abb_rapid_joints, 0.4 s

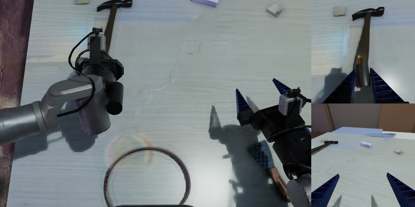R joints 4 -37 -30 -137 -60 56 -95, 439 -312 192, 93 27 -25, 28 -96 1, 103. L joints -80 48 -71 -99 33 71 8, 572 95 77, 77 -1 -64, -1 -100 0, 32. Camera 146 -5 902, 33 -6 -94, -1 -100 6
T_ROB_R: MoveAbsJ [4.2,-37.2,-29.8,-137.3,-59.8,56.0,-95.0], vmax, fine, tool0;
T_ROB_R: g_MoveTo 103.4;
T_ROB_L: MoveAbsJ [-79.8,47.7,-71.2,-98.8,32.7,71.2,8.3], vmax, fine, tool0;
T_ROB_L: g_MoveTo 32.2;

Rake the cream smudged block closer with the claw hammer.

T_ROB_L: MoveAbsJ [-82.9,36.6,-67.3,-68.3,38.2,59.1,23.9], vmax, fine, tool0;
T_ROB_L: g_MoveTo 0.0;
